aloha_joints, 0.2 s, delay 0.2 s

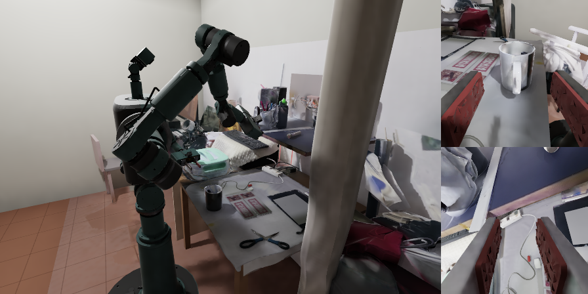R joints 41 96 122 101 27 -31 -4, 506 -46 393, 80 32 -51, 3 -87 -49, 23. L joints -63 -91 92 -139 -71 82 65, 258 187 152, 24 -95 -21, -97 -24 1, 46. Camera -37 -916 680, 35 87 -34, 93 -37 0
[-1.092, -1.590, 1.598, -2.432, -1.242, 1.427, 1.135, 0.54, 0.723, 1.668, 2.122, 1.755, 0.466, -0.539, -0.067, 0.27]

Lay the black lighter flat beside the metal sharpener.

[-1.092, -1.590, 1.598, -2.432, -1.242, 1.427, 1.135, 0.53, 0.826, 1.789, 2.131, 1.758, 1.117, -0.270, -0.393, 0.24]
